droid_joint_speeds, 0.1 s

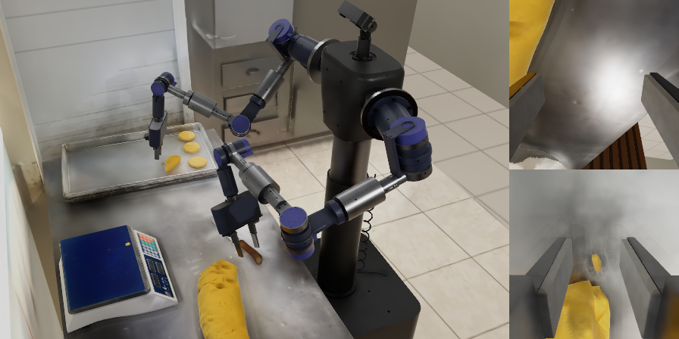R joints 141 -96 -41 -81 -40 107 -10, 589 -457 82, 10 -5 -99, -41 -91 1, 27. L joints 17 70 -12 -86 -79 118 -12, 447 273 140, -14 40 -90, -93 -36 -1, 58. Camera 864 1473 1310, -28 -78 -56, -94 34 0

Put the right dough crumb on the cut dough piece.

[0.03, -0.01, -0.05, 0.07, 0.06, -0.08, 0.03, 0.70, 0.00, 0.00, 0.00, 0.00, 0.00, 0.00, 0.00, 0.36]
